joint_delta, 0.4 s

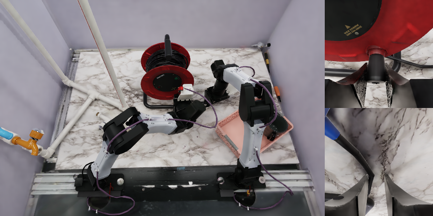R joints 8 124 91 -57 1 81, 393 -212 13, -1 -1 -100, -96 -29 1, 27. L joints -60 120 74 12 -60 -30, 364 -53 89, 96 7 -28, 6 -100 -2, 26. Camera -156 44 958, 48 -1 -88, -2 -100 1

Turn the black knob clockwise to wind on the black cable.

R500500500500500500501 L516473437532542507474
